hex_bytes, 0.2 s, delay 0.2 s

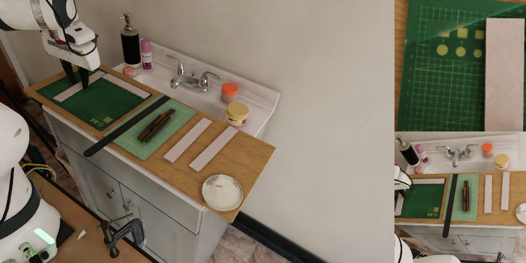R -361 504 723, 0 100 0, 88 0 -47, 46. Camera 533, 5 70 72, 100 -7 0

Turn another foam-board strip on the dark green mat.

8008008008067F5800B9E
